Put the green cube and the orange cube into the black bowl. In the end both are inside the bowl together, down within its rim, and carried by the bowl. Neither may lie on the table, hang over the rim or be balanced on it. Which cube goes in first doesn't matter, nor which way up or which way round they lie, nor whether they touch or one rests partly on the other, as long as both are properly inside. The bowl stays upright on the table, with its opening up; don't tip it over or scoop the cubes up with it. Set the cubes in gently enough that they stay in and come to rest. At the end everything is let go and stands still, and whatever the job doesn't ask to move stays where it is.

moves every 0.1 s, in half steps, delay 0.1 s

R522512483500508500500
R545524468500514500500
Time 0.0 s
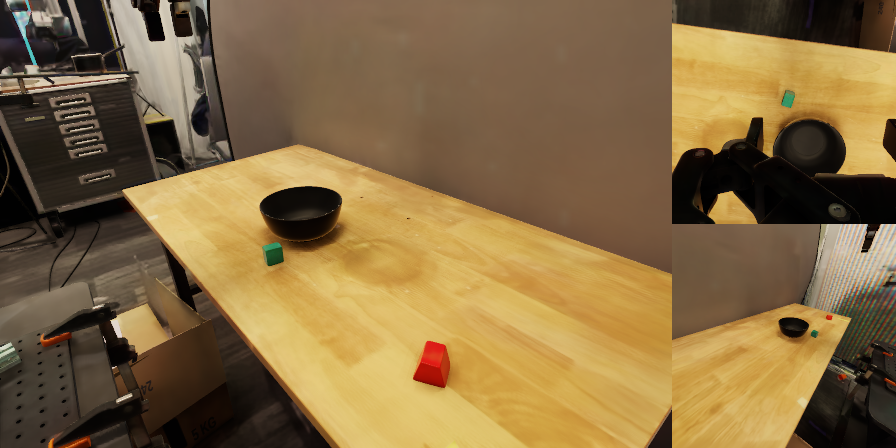C528 R442509404502600493430506572082e358437321

R543524469502514499500
R558532462501520498489
R565536460501522498489
R574540454501526498491
R562534463499522498500
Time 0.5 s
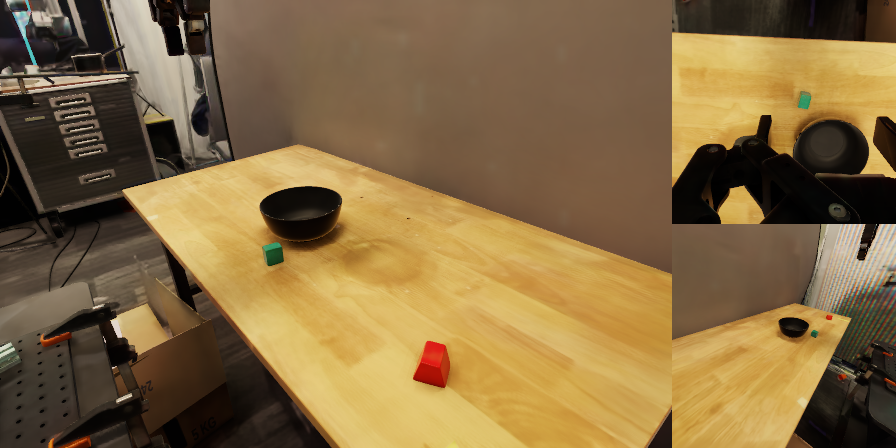C528 R449513398500600494436505577072e359437322

R564536463499522498494
R568538462499524496494
R575544455499526496495
R564536463499522496500
R565538460499522496500
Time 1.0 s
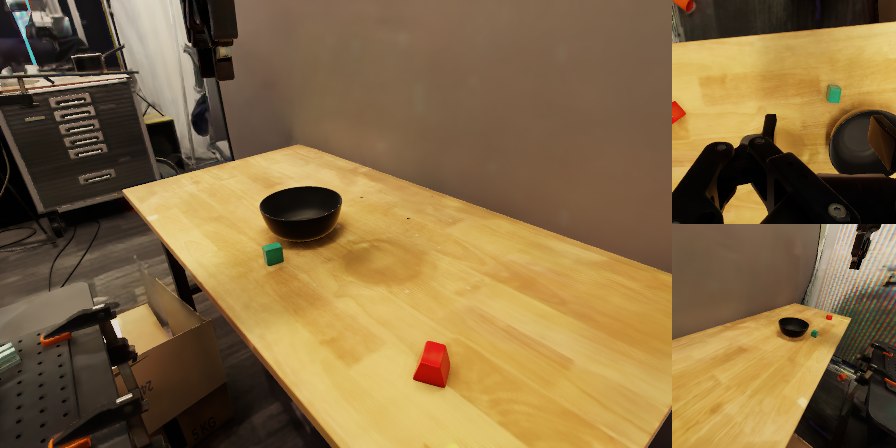C528 R460520390499600495447504585065e363436324

R567540460501524496500
R575544455501528496500
R562538461499522498500
R565542460499522498500
R567544460499524496500
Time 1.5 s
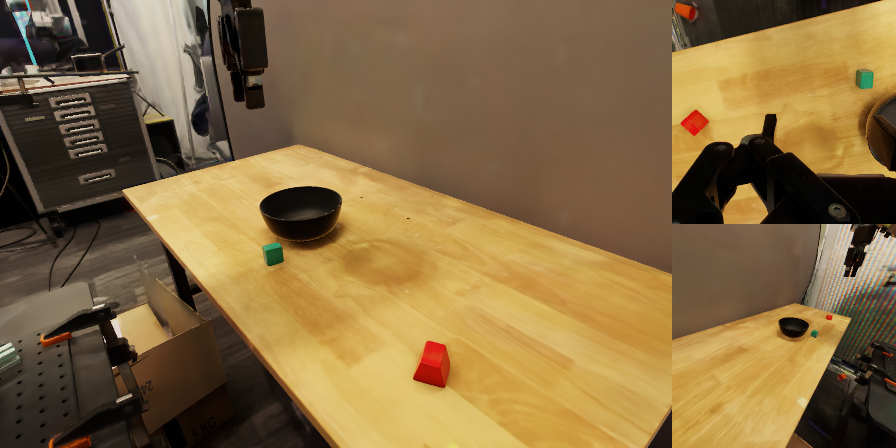C528 R472528382499600496460503592065e369436326

R576546455499528496500
R564538463499522496500
R566540462498522499500
R570542461498524499500
R579546458499528498500
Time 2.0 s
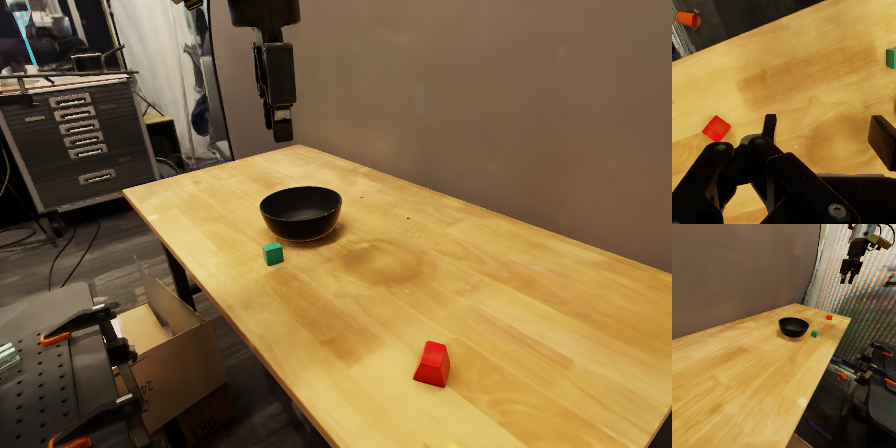C528 R481536374499600497473503596065e376436329

R571536465499522498500
R575540464499524498500
R577542465499524498500
R583548461499528498500
R570540469499522498500
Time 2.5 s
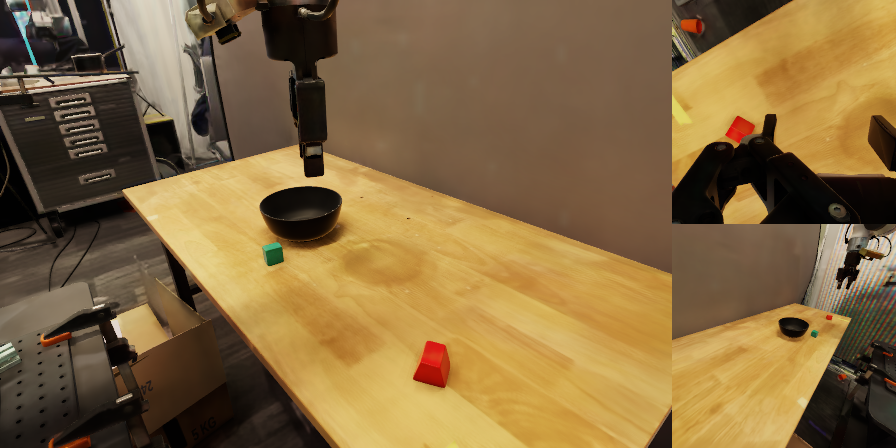C528 R491544366499600498486502599065e384437331

R570544469499524498500
R572548469499526498500
R579554464501528498500
R569544472502522499500
R571550471502524499500
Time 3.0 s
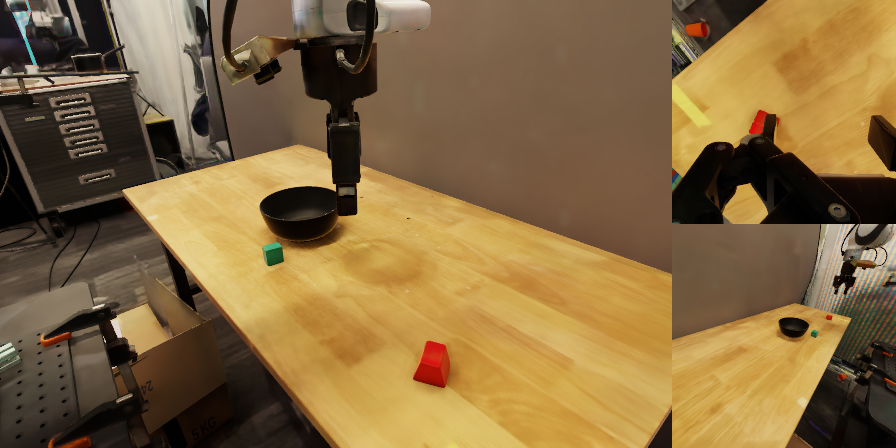C528 R501553359499600497500503600065e394439333

R571554473502526499500
R577560469502528499500
R566550477502524499500
R567556474504524499500
R568562476503526497500
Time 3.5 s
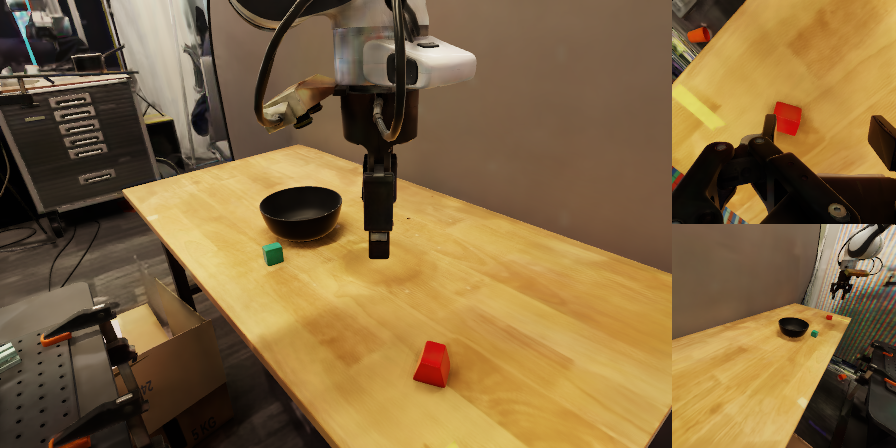C528 R510563352499600498513503599065e405444335

R571570471503528497500
R560558476502524499500
R558566479502524499500
R556566484501526498500
R554566484501524498500
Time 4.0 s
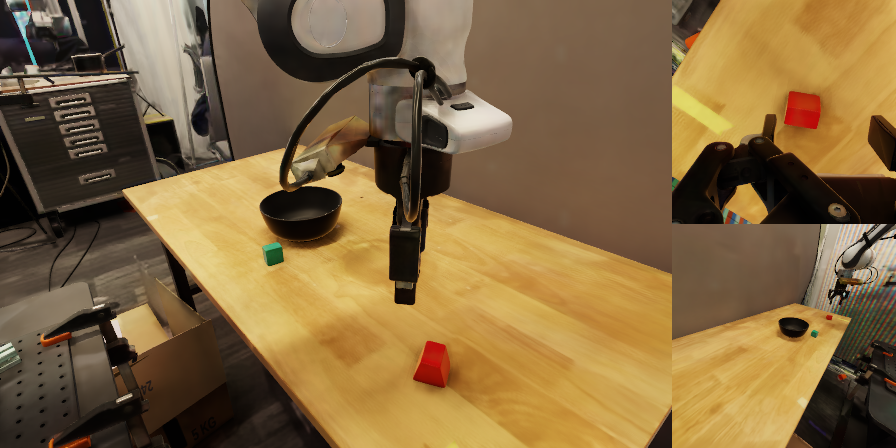C528 R517574347498600499526502597065e415449337

R548560486501522498500
R543546490501518498500
R536538494501516498500
R530530497501514498500
R527526499503512497500
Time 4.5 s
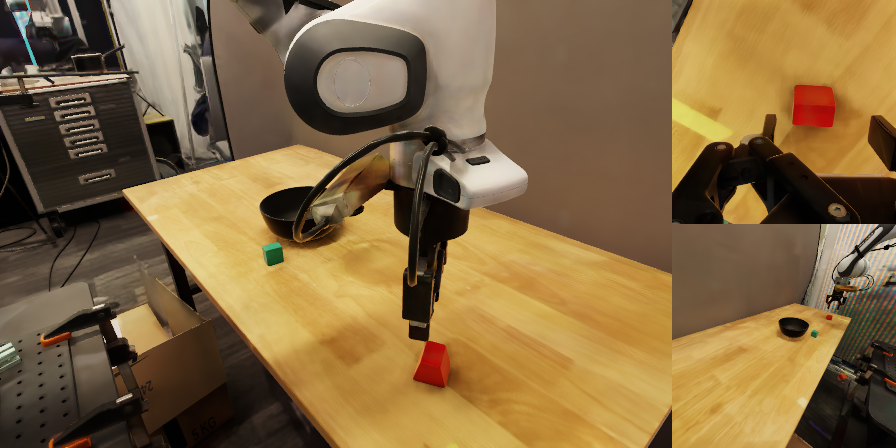C528 R521584345499600499535502594065e421454338

R525524499503510497500
R524522497501510498500
R524522497501510498500
R523522500501510498500
R523522500501510498500
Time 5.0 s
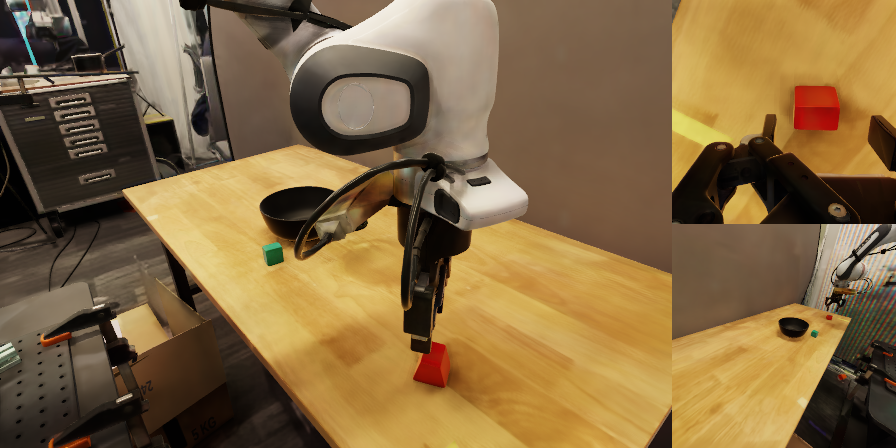C528 R522588344499600499539501592065e424457339

R523516500501508498500
R521510500501506498500
R521504500501506498500
R521502500501506498500
R521500500
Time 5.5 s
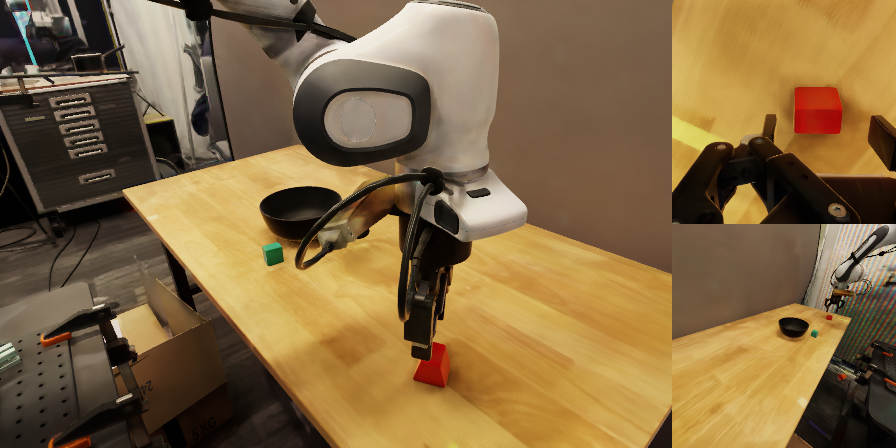C528 R522591344499600499540501592065e425458339

R518502499
R516502499
R510504499
R506502498
hold
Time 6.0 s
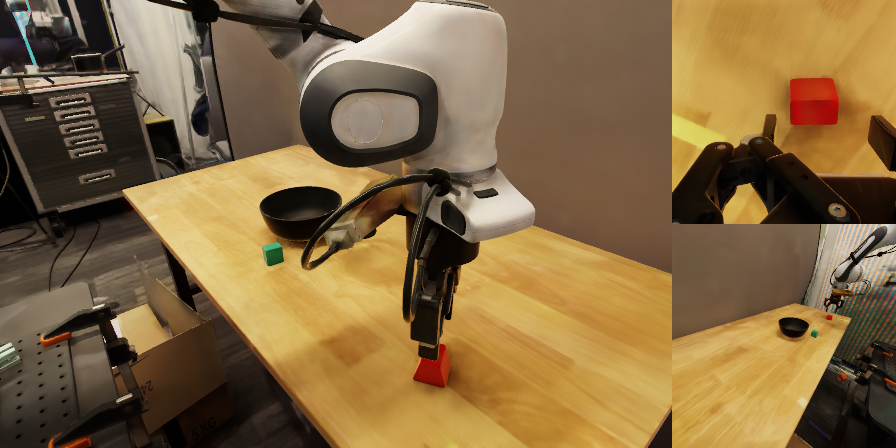C528 R525591344500600500542500591065e426459339

hold
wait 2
R501516498
R505532496500498500500
R505552496
R505566496501496502500
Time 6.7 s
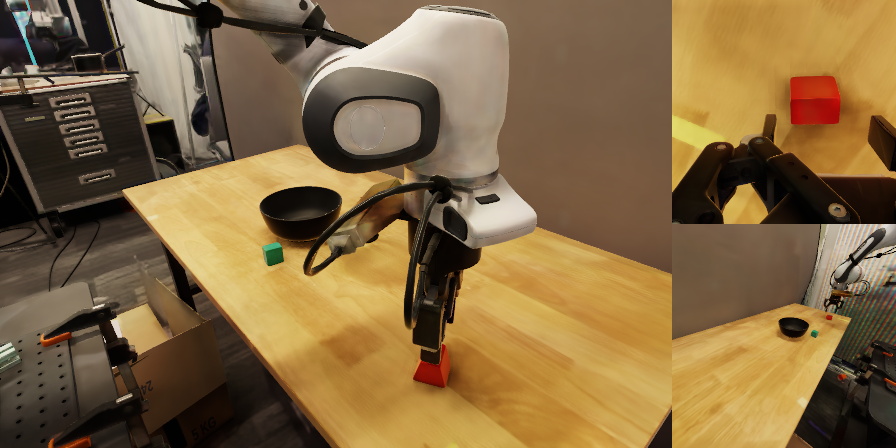C528 R525593344500600500543500590065e428460339

R504562501
R505552503502494501500
R506532505502494499460
R504518507502494499460
R504506507502494499460
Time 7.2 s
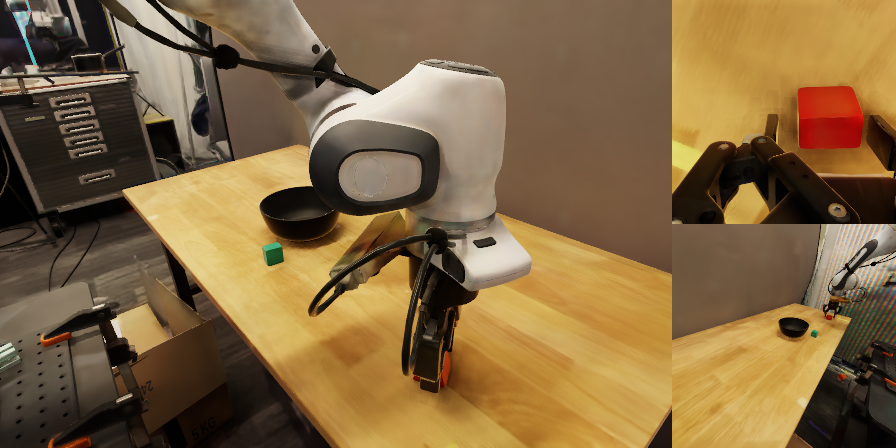C528 R525603343499600499544501590058e432465340

R502500508504494499460
R502498506504494499460
R500500506502494501460
R499476504502492501460
R499452504502494501460
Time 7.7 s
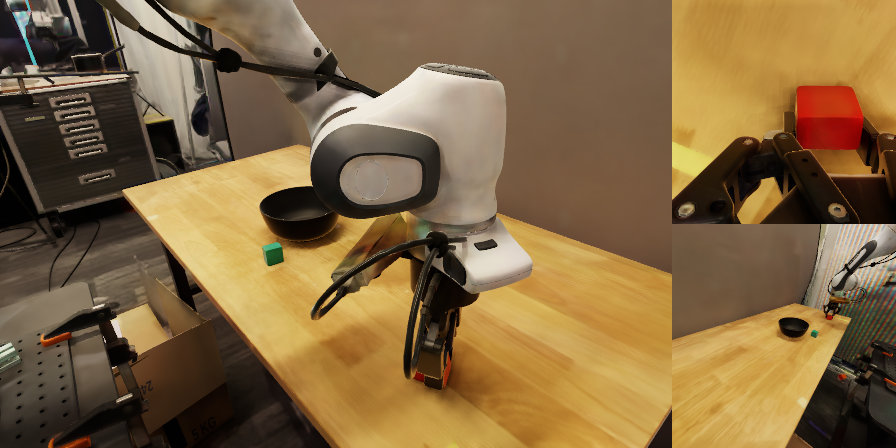C528 R526603343500600499543501590040e432465340

R489428518502490501490
R473408531501484504490
R455410553501480504490
R440422567499476504490
R426438576497474505490
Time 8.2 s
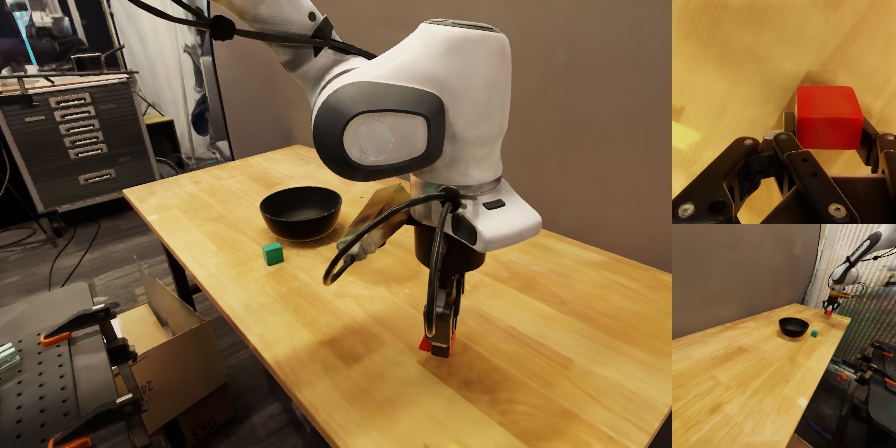C528 R528593348502600502537498593040e429461340

R432460551495480506490
R429468550495480506490
R429470550495480504490
R426468559495478504490
R432470547495480504490
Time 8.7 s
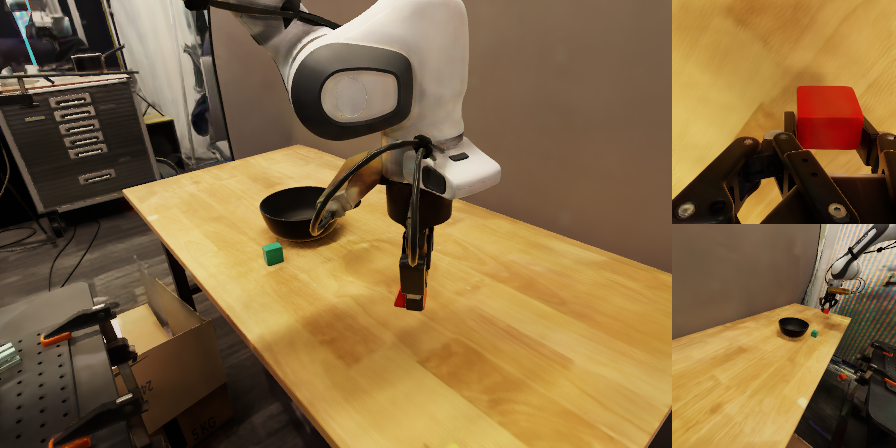C528 R522588361501600502528498596040e423457342

R432470551495480504490
R430470554495480504490
R426470561495478504490
R434474546495482504490
R433474549495480504490
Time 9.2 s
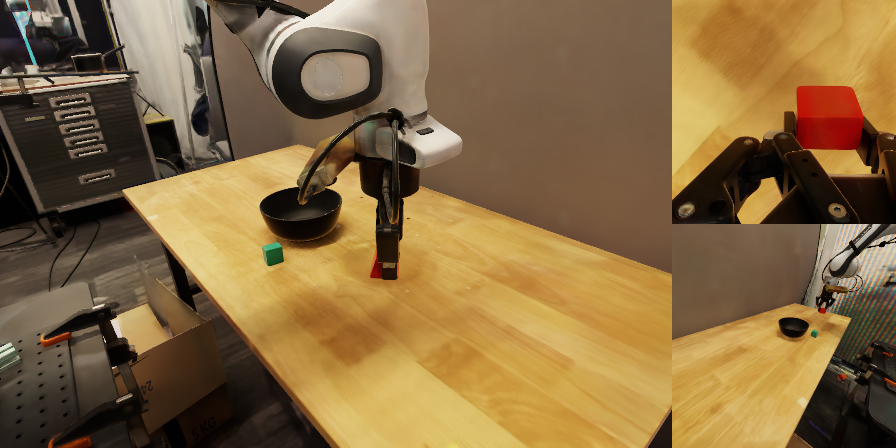C528 R515584374501600502517497599040e419454345

R431474549494480502490
R427474559492478502490
R436476544492482502490
R434476546494482502490
R435476548494482502490
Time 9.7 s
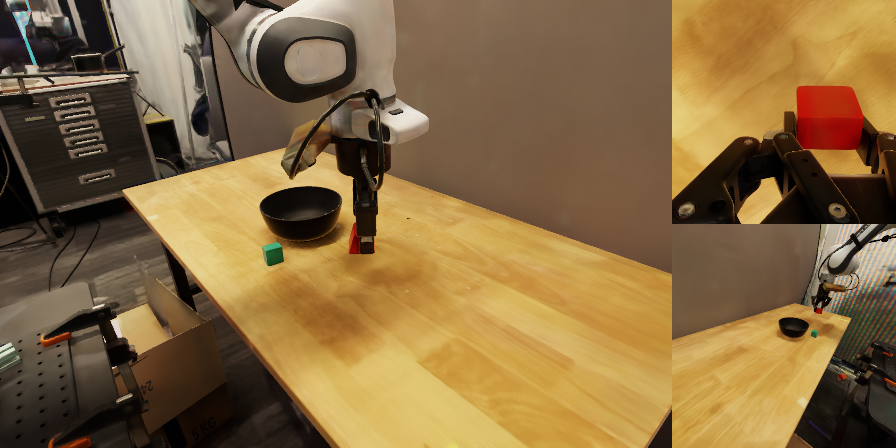C528 R507582389501600503504497600040e414452348

R431476556492480502490
R439480541492484502490
R438480543492484502490
R438480545492484502490
R435478554492482502490
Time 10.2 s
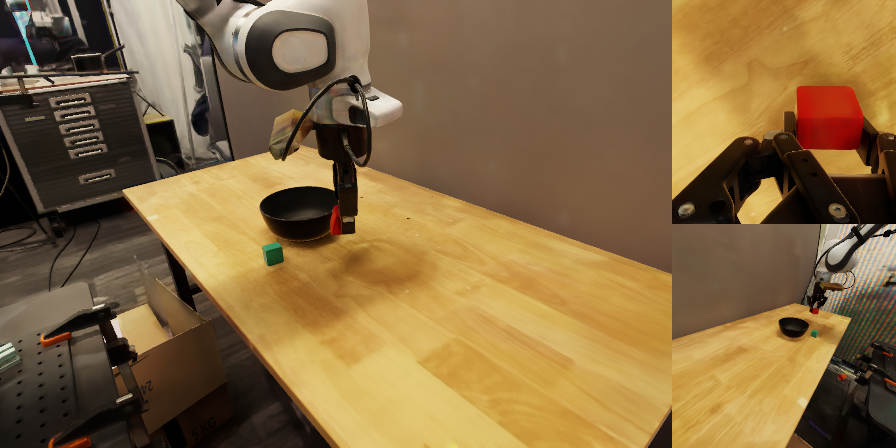C528 R499580402500600503493497600040e412451350

R443480541492484500490
R444480545492484500490
R443480548492484500490
R441480557492482500490
R452480543492486500490
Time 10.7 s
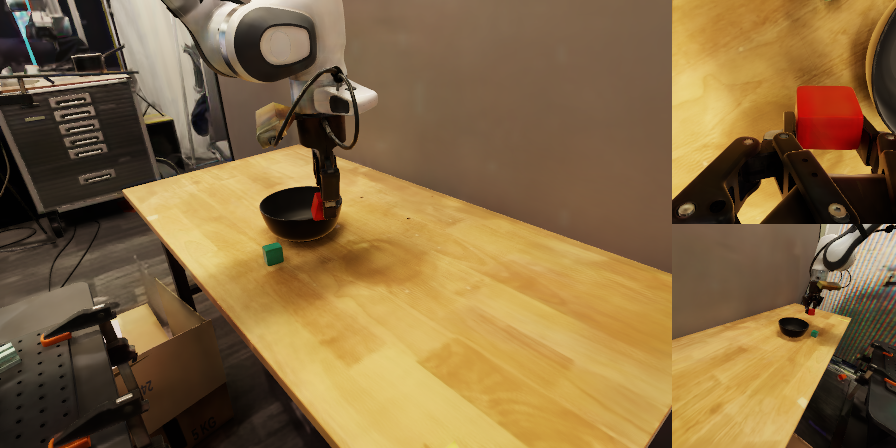C528 R491579414500600503481497598040e409450353

R453482547492486500490
R454484551492486500490
R449484563492482500490
R460488547492486500490
R461496551491486498490
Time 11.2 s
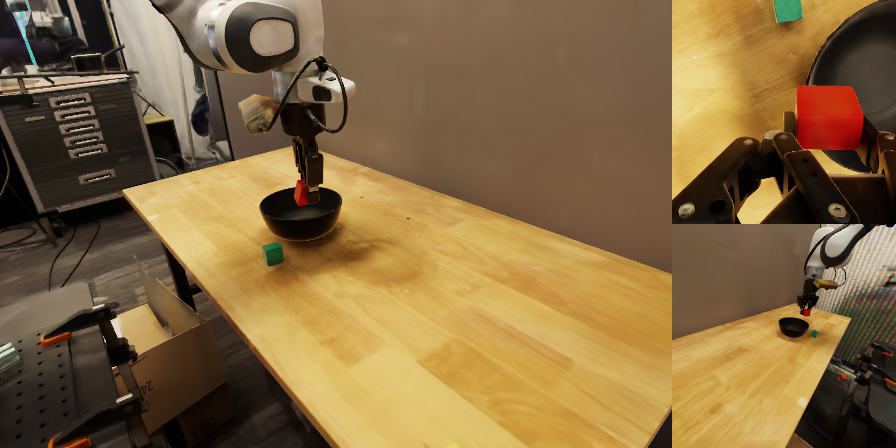C528 R483577427499600503471497596040e407450356

R465502545491486498490
R467506545491486498490
R471508542492488500490
R478508531492492500490
R484510523492494500490
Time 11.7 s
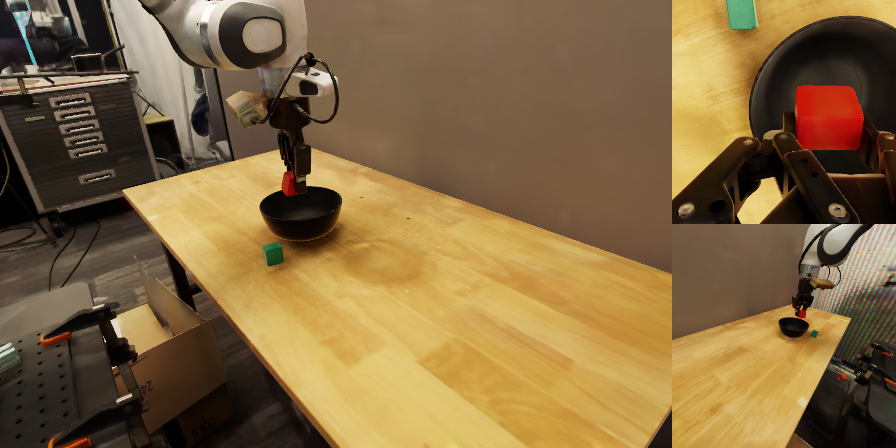C528 R477576436499600503462497593040e406451359

R488512516491494498490
R491514511491494498490
R490514509491494498490
R490514509491496498490
R490512509493496498490
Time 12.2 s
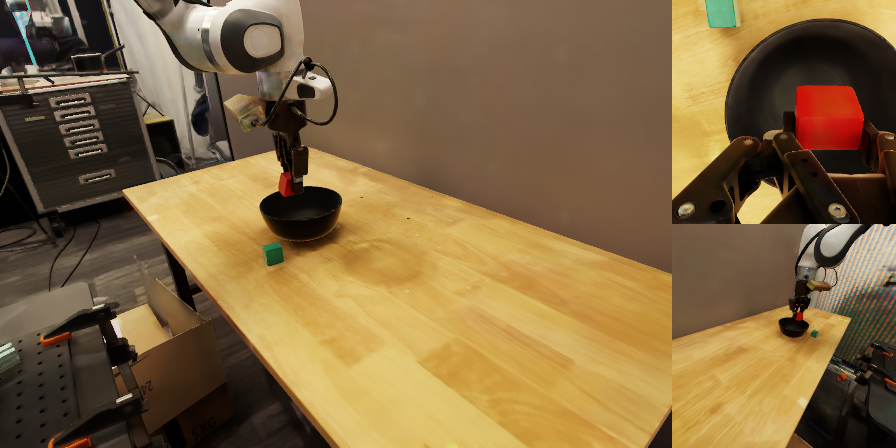C528 R475578441499600503459497591040e407453361

R490512509493496498490
R493508506493496498490
R497506503493498498490
R498504501493498498490
R499502498493498498490
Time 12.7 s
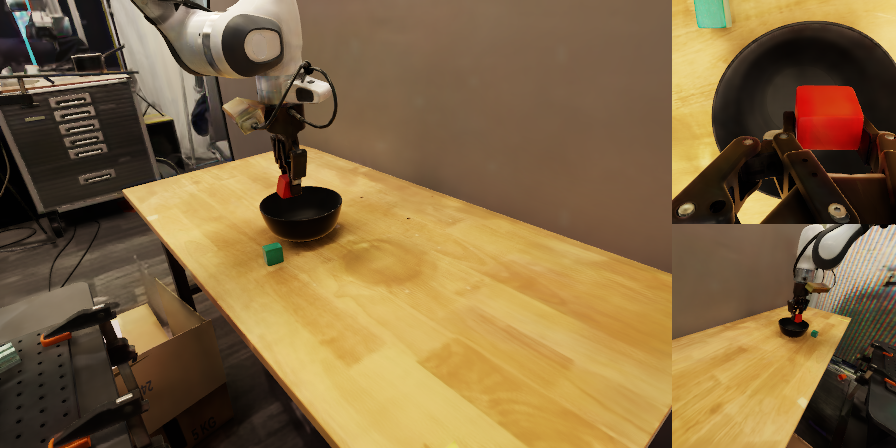C528 R473580443498600502457497590040e408454363

R499500496493498498490
R497500497493498498490
R496500495
R497500497
hold
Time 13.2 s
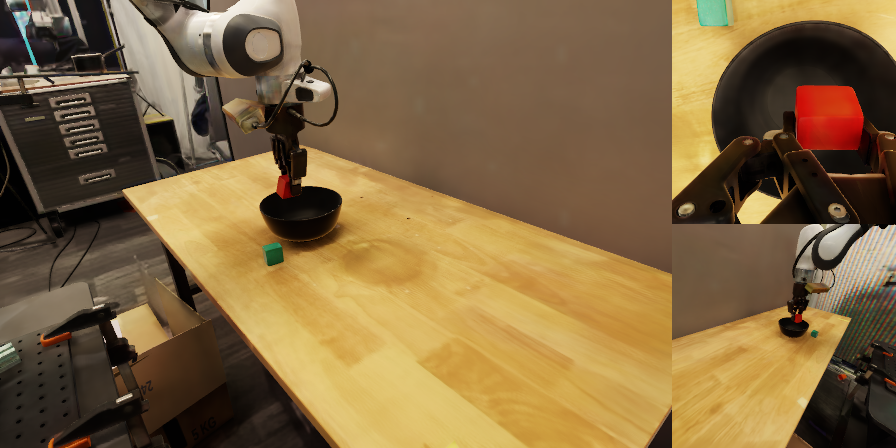C528 R473580443499600500456499590040e408454363

hold
R503500497
R503500497
hold
hold
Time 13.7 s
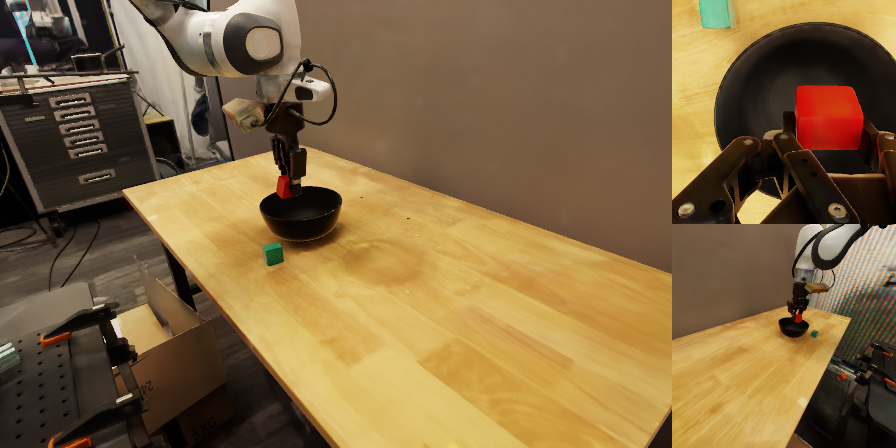C528 R473580442499600499456500590040e408455363

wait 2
R502514501
R507528502
R509550504
R512566507
R513578509
R512582511
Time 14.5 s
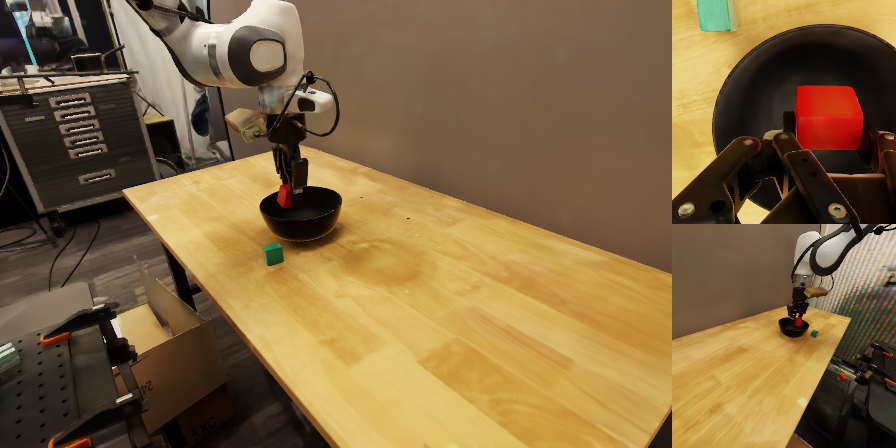C528 R473585442498600498456501590040e410456365

R510574512
R510564512505500496490
R510546512505500496490
R509532510505500496490
R509518510505500496490
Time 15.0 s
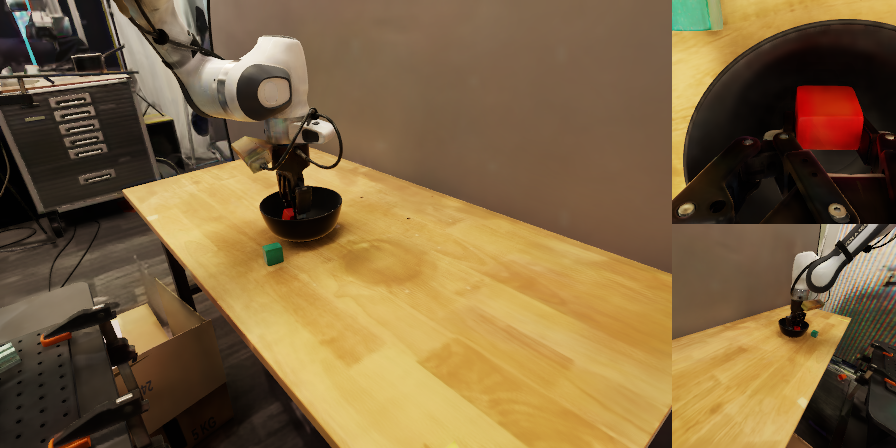C528 R474599442498600498456501590040e414463369

R507508510505500496490
R507504508505500496516
R507502508505500496516
R506500507505500496516
R506498507505500496511
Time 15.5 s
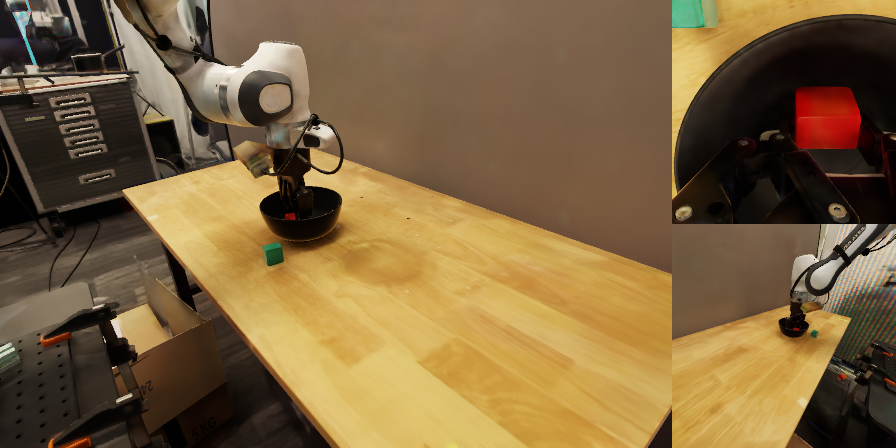C528 R474601442498600498456501590048e415464370

R506474507
R503452503
R502416501
R497386497
R490366486500496500500
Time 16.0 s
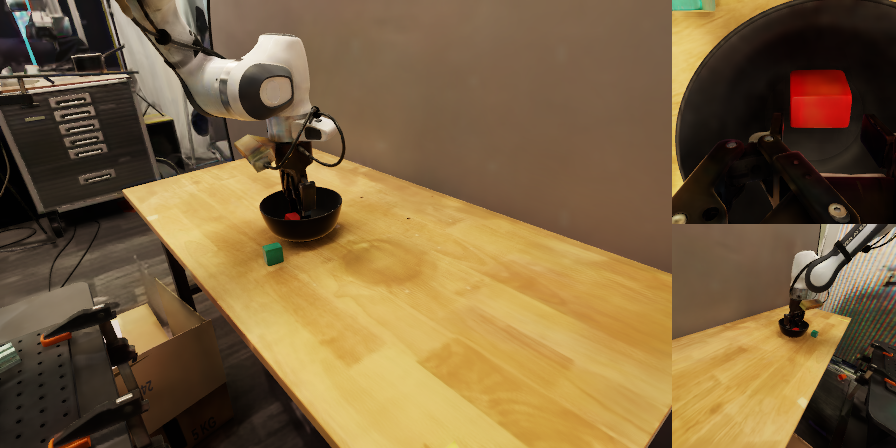C528 R476598444500600500456500590056e414463370

R482358480499490502500
R473362466499486504495
R467370451501482504495
R459396431502482506494
R449420411502482506500
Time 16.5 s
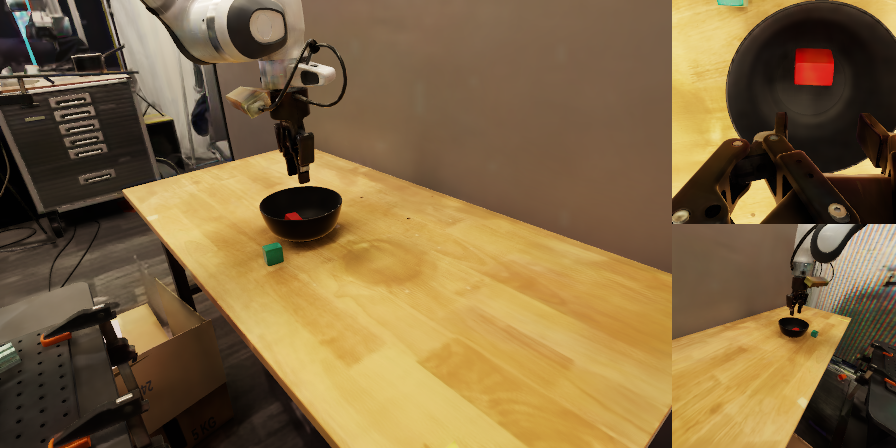C528 R477573442502600498453502588050e406453362

R450450415502484508500
R444482408502484508500
R443504404504484505500
R446514414504486505500
R450534421505486503500
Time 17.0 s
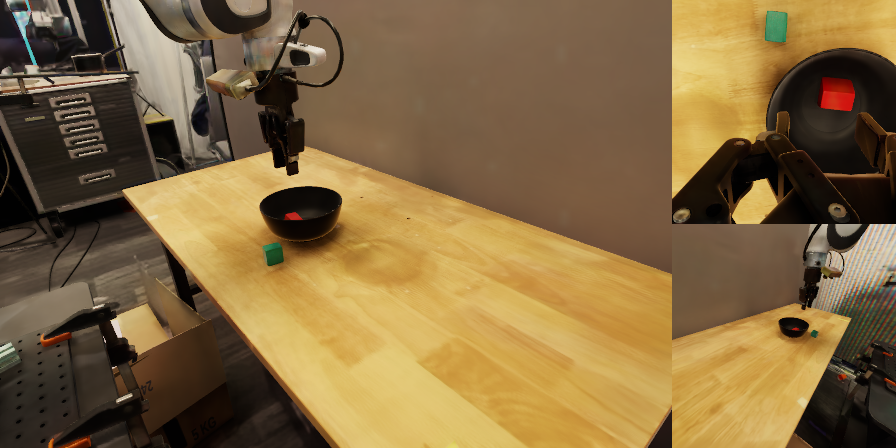C528 R473566429501600497447503584048e399446354

R454548426507484502500
R459548437507486502500
R465558445507486502500
R473556456507488502500
R477554465507488502500
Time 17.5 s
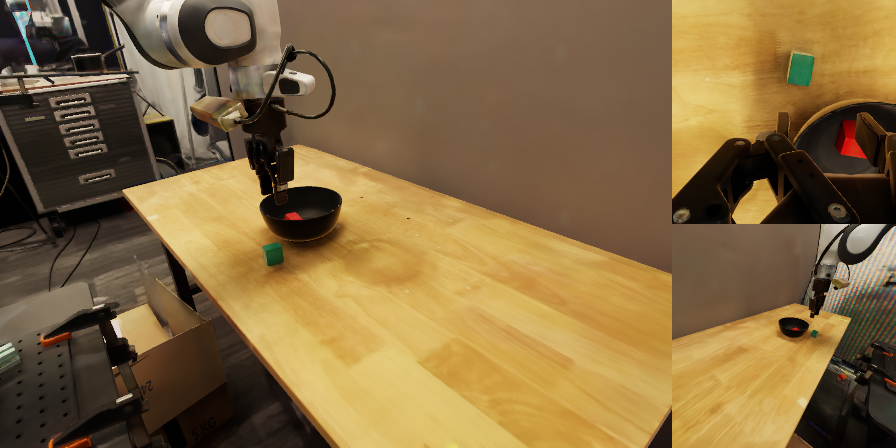C528 R468576419500600497442503581048e398444351

R482550474506488500500
R486546481506490500500
R489540484506492500500
R494536485504492501500
R496530487504492501500
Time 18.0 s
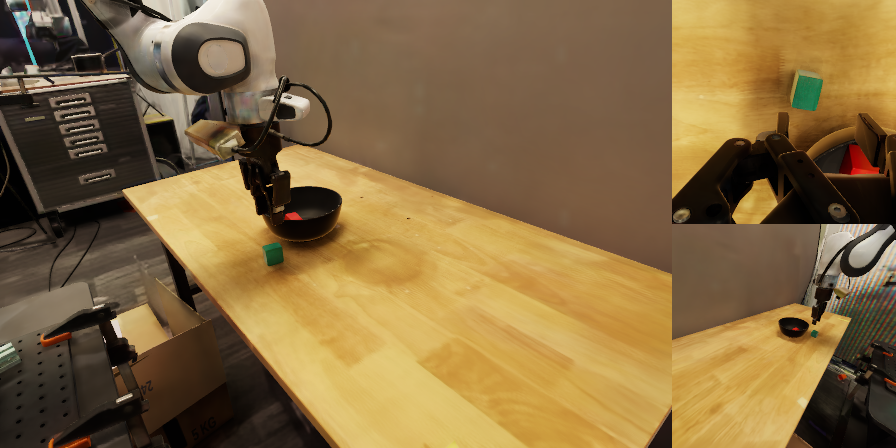C528 R465583416500600498439502579048e399445351

R497528488504492501500
R497526488504492501500
R496526487504492499500
R498524486504494499500
R498518486504494499500
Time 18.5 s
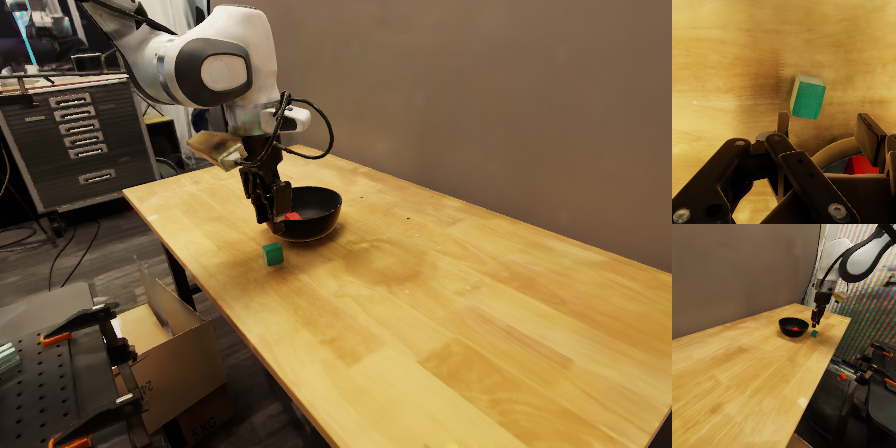C528 R465588416499600498438501578048e402446353

R498512486504494499500
R497506488504494499500
R497504488504494499500
R497504488504494499500
R496504487504494499500
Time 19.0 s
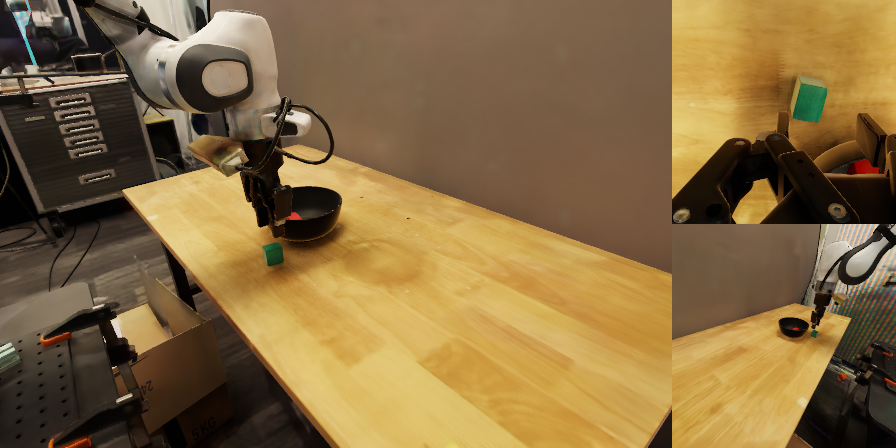C528 R465589416499600498438501578048e402447354

R496502487502494499500
R495500491
R495496497
R494494502
R494492502
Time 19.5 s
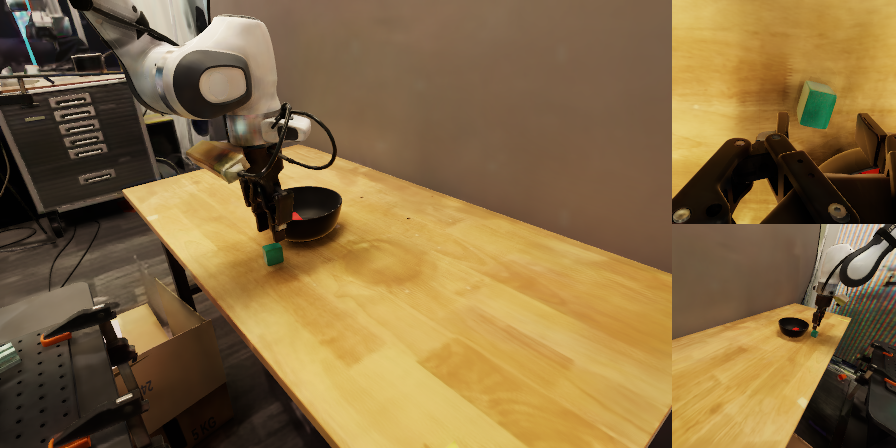C528 R465590414500600499436500577048e403447353

R496492501
R498494499
R499496498
hold
hold
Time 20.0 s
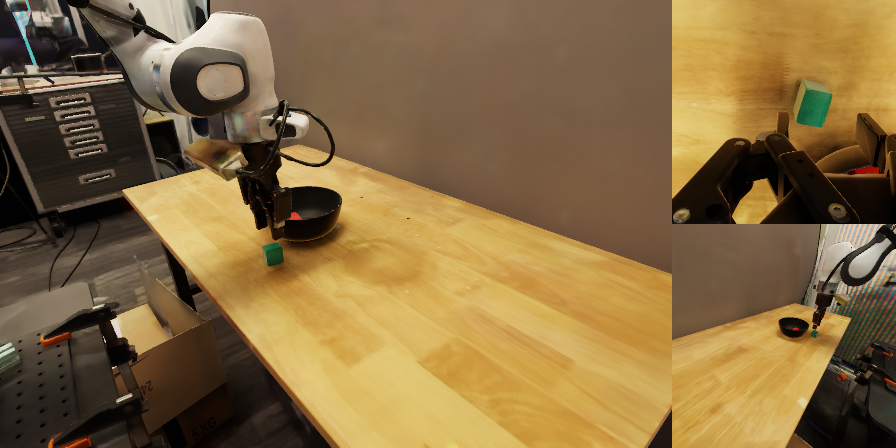C528 R465589415500600500435500576048e402447353

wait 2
R499520498
R501538498501498502500
R502558499
R507576502500496500500
R508576506
R510570505
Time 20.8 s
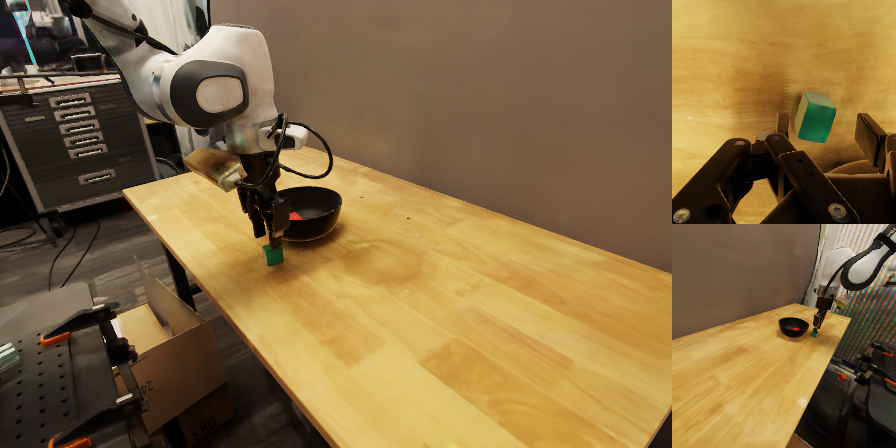C528 R463594413499600500435500576048e404448354

R514552506499498498460
R516534506499498498460
R519522507499498498460
R519516509499498498463
R521514508501498496471
